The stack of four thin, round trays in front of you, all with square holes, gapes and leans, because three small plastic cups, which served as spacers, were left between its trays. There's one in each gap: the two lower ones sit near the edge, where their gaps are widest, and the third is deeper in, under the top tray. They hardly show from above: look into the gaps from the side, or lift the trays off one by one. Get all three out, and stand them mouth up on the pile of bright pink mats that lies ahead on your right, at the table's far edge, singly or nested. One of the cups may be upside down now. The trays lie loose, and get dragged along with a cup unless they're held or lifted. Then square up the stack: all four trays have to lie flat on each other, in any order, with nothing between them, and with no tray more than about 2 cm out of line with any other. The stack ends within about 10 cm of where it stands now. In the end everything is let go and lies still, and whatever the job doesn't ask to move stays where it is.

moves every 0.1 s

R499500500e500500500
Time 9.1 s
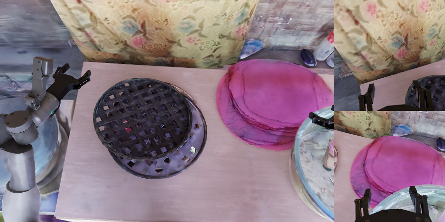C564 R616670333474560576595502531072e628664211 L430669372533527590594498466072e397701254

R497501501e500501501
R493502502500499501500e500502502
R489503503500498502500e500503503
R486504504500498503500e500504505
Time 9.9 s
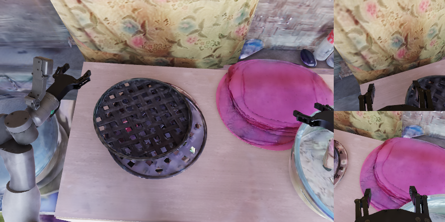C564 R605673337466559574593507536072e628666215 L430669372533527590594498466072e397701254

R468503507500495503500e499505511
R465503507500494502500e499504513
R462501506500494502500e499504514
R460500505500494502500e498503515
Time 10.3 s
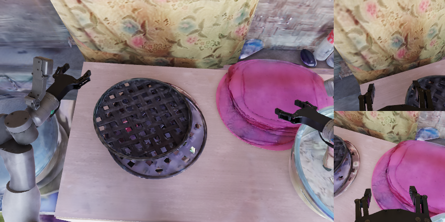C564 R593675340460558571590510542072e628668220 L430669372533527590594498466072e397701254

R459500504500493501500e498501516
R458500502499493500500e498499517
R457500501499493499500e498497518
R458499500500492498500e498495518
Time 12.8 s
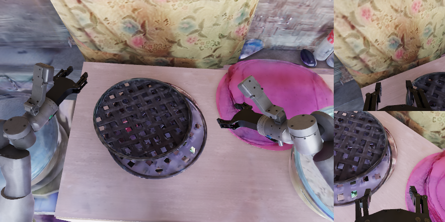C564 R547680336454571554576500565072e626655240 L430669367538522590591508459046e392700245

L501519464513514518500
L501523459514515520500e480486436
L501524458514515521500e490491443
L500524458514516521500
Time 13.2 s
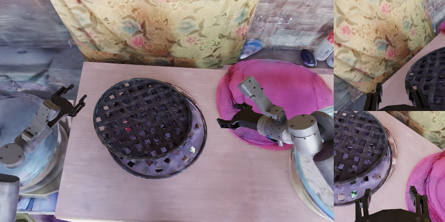C564 R547680336454571554576500565072e626655240 L431675352553514584573543447044e384696223

L500522458514516520500
L499522459514515519500
L499520459514515519500
L499520460515515519500
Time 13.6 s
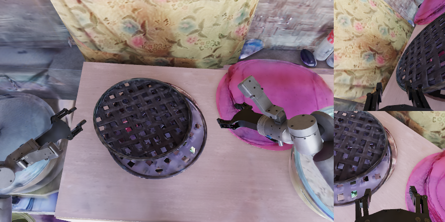C564 R547680336454571554576500565072e626655240 L432682334568513572543573447044e387698209

L498519461515515519500
L500521464516514519500
L501522468517514520500
L507526481517511518500
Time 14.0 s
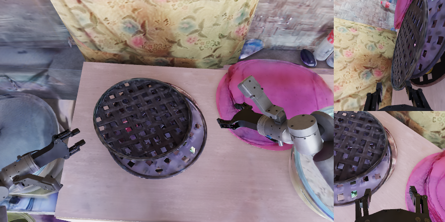C564 R547680336454571554576500565072e626655240 L433691320578517560508592463044e392701204

L510529493518508517500
L513523502514506512500
L512516507511504507500
L507507505506502503500
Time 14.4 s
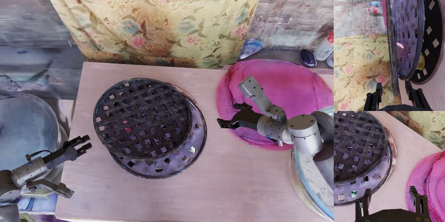C564 R547680336454571554576500565072e626655240 L437701320580519557490598481044e398709206

L503501502
hold
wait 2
L509504504
L517508508
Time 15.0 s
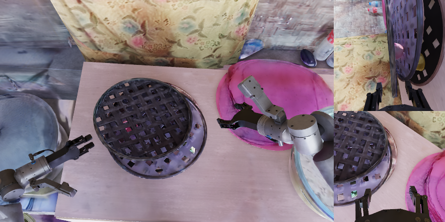C564 R547680336454571554576500565072e626655240 L438702321579520558490598481044e399710207

L523506511
L524504513
L522503513
L519502512
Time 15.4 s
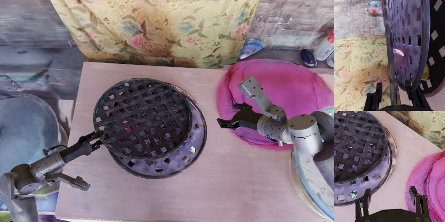C564 R547680336454571554576500565072e626655240 L448705327580519557490598481044e404715211

L511500507501500499460
L504498503501500499460e498499500
L501499500500500500469e495497498
L500502499499500500489
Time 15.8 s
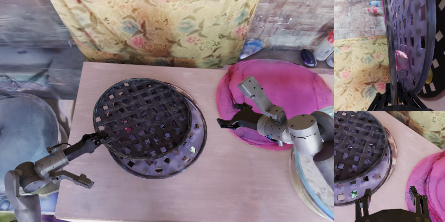C564 R547680336454571554576500565072e626655240 L449705328579519558491598481012e404715213

L501500499500500499490
L501499499500500500490
hold
hold
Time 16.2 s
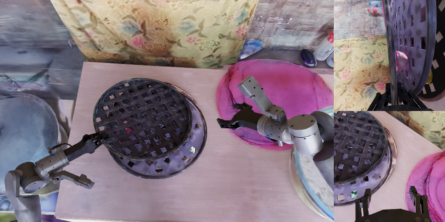C564 R547680336454571554576500565072e625655240 L450705328579519558491598481012e405716212

hold
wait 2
R488501499499499500500 L493488497506498494490
R476503499 L487477494511496488490
R458505496498496499500 L465484484508490492490
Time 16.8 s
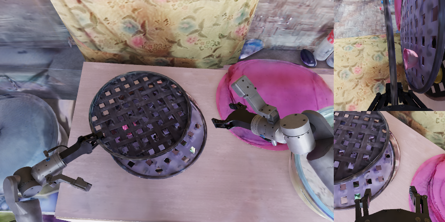C564 R541681336454571553575500566072e623655245 L446699325578506562500599490012e410717208

R447507495497495499500 L447494474504485498490
R438507494497495499500e477486540 L438498468503483501490
R437507495497495499500e473479540 L437498466503482501490e514487457
R438506495497495498500 L435498466502482501490e513485461
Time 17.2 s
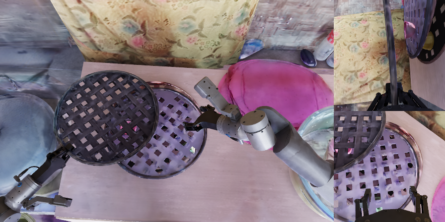C564 R517684335451574546571503570072e614651261 L421697314562502578502600496012e416715193

R437507495497495498500 L436500465501483502490
R436508495497495498500 L438499467502483502490
R436508495497495499500e456481534 L440499468502484501490
R436509495497495499500e453481530 L453499476502487501490e508493487
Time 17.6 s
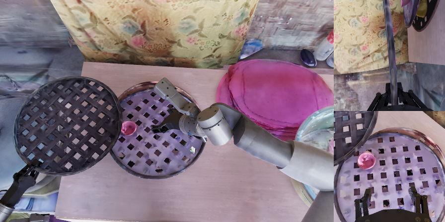C564 R492687333450577539567506574072e598646276 L398696302543501590500600499012e421712185

R439511496498495498500 L465499482502490500490
R446519499498496498500 L483501490500496500490
R453527502498497499500 L493501496
R471529505
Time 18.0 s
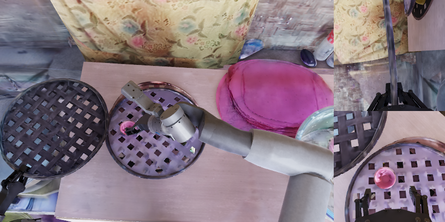C564 R471694334449579535563506577072e582645285 L391696299538500592500600499012e422710182

R485527504
R496516503e495502502 Le497494494
R498507500e498497500 Le497494494
L501502500
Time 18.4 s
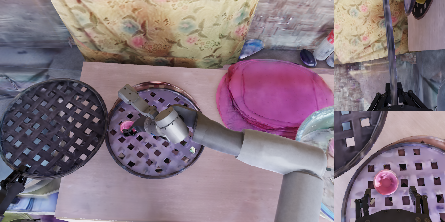C564 R469700335449579535563507577072e579647286 L391696299538501592500600499012e421709181

hold
hold
hold
hold
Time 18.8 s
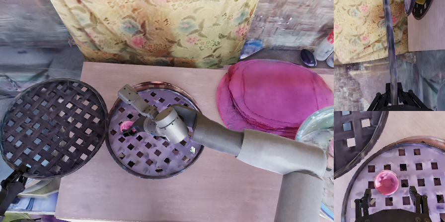C564 R469700335449579535563507577072e579647286 L391696299538500592500600500012e421709181

hold
hold
hold
R495509500
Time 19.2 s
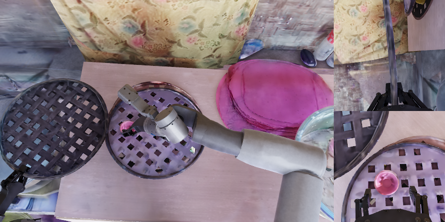C564 R469700335449579535563507577072e579648287 L391696299538500592500600499012e421709181

R491518501
R489528501
R488531502
R490527502
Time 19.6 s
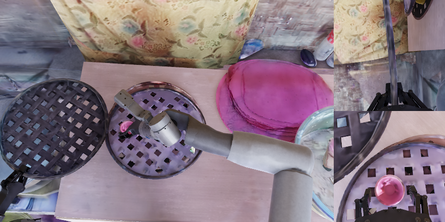C564 R464710336449579535563507577072e575652288 L391696299538500592500600499012e421709181

R493521502
R497511502500500500494
R499506501500500500494
R500502502500500500488
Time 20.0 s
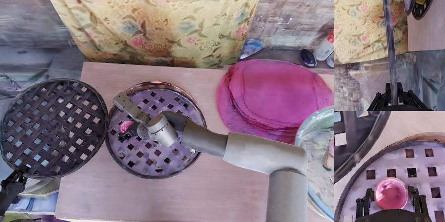C564 R463714337449579534563507577068e573654288 L391696299538500592500600499012e421709181

R500501501500500499488
R501501500501500499488
R500500500501500500488
R501500500500500500494
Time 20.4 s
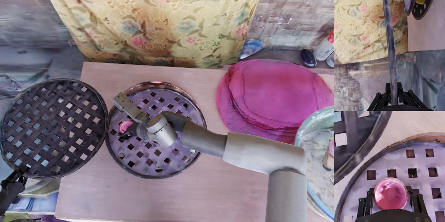C564 R463714336449579534563507577059e573654288 L391696299538500592500600499012e421709181

R501501501500500500494
R501500501500500500494
R501500501500500500504
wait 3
R504488501500501500500
R508476503
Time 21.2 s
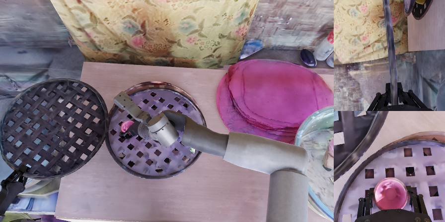C564 R464712337450579534563507577059e575653288 L391696299538500592500600499012e421709181

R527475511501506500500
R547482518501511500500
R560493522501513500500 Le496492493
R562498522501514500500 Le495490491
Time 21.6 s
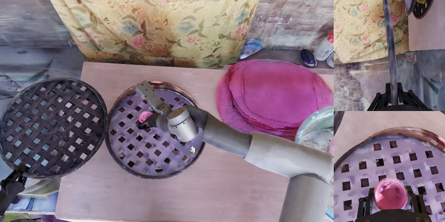C564 R484706344456579543574505567059e587650283 L391696299538500592500600500012e420708180

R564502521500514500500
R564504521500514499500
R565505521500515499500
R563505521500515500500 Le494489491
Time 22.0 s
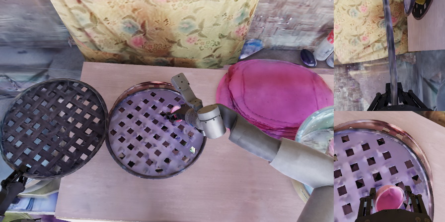C564 R507707352465579551585504552055e599651276 L391696299538501592500600499012e419707179

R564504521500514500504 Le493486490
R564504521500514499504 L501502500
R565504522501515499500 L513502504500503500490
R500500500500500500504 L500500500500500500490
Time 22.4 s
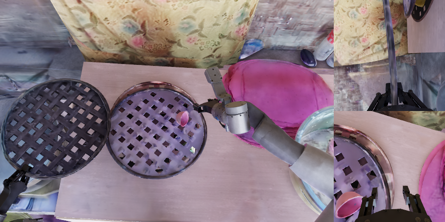C564 R533708360477579557594503534047e609651268 L393697299540501592500600499012e418704177

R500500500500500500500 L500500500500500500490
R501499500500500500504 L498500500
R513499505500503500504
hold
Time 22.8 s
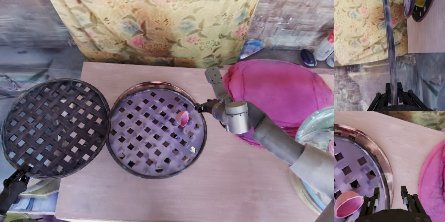C564 R533709360477579557594503534040e609651268 L393697299539501592500600499012e418704177

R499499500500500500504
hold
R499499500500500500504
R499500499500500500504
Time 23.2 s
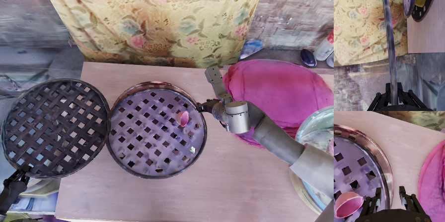C564 R534708360477579557594503534034e609651268 L393697299539501592500600499012e417704177

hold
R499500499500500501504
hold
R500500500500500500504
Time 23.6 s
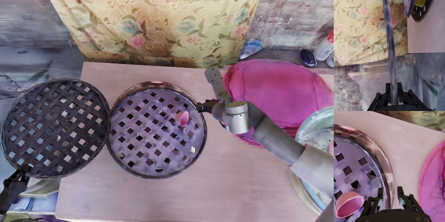C564 R533708360477579557594503534026e609651268 L393697299539501592500600499012e417704177

R500501500500500500504
hold
R500500500500500500504
hold
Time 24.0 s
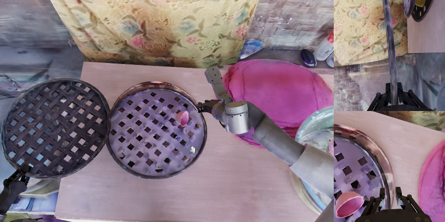C564 R533708360477579557594503534020e609651268 L393697299539501592500600499012e417704177

R500500500500500500504
R500500500500500500504
hold
R500500500500500500504
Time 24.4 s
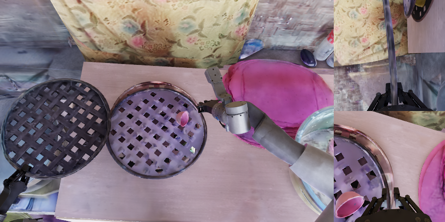C564 R533708360477579557594503534012e609651268 L393697299539501592500600499012e417704177

hold
R500500500500500500504
R500500500500500500504
hold
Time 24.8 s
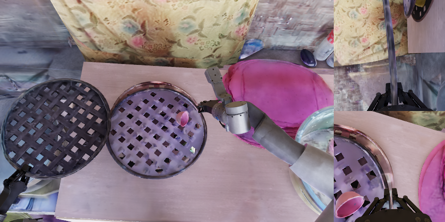C564 R533708360477579557594503534005e609651268 L393697299539501592500600499012e417704177

R500500500500500500504
hold
R500500500500500500504
R500500500500500500504
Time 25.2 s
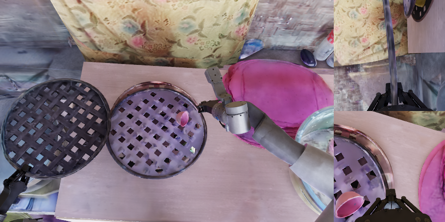C564 R533708360477579557594503534000e609651267 L393697299539501592500600499012e417704177

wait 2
R499500497502496502540
R497499493505492504540
R498499488508488506540
R496499484509484507540
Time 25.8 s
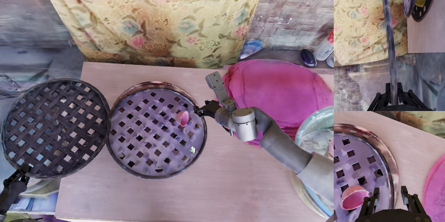C564 R531707356463571560588505548048e614653262 L393697299539501592500600499012e417704177

R497501481510481508530
R496502480510480509517
R496505479510480509500
R495505480511481508500
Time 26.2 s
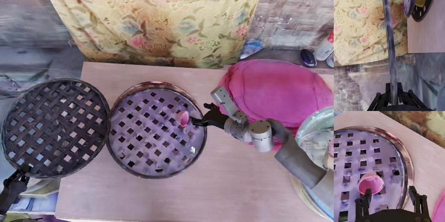C564 R527706349437554555568505573071e620656252 L393697299539501592500600499012e417704177

R493507481510482507500
R491508484509483507500
R493507489506488506500
R495507493504492504500
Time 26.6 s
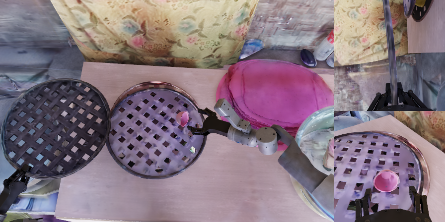C564 R524707343422542547552501585071e622659249 L393697299539501592500600499012e417704177

R496505497502496501500
R499504499
hold
hold
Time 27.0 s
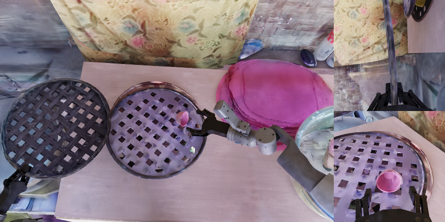C564 R522708342420540545549500587071e621659251 L393697299539501592500600499012e417704177

hold
R495505503
R488508506
R482512508
R480514509500499500500
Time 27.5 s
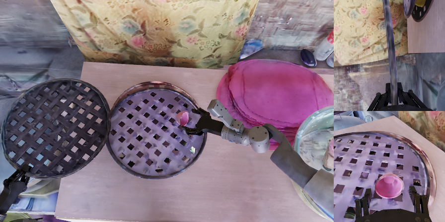C564 R517711345420541545549500587071e619661254 L393697299539501592500600499012e417704177

R483512508
R488509506
R494505504500500500494
R497503502500500500494
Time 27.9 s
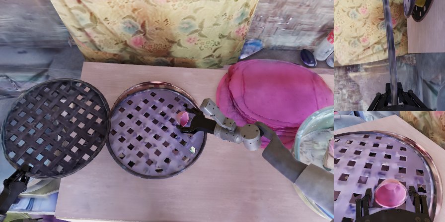C564 R513714347420541544548500588068e616663259 L393697299539501592500600499012e417704177

R499501501500500500488
R500501500500500500488
R500500500500500500488
R500500500500500500488
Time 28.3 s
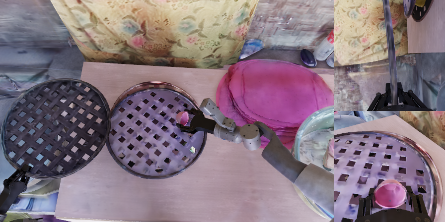C564 R513714347420541544548500588058e616662259 L393697299539501592500600499012e417704177

R500501500500500500494
R504489501499500500494
R508477503499501499494
R529475511495506495504 L512502504499503500490
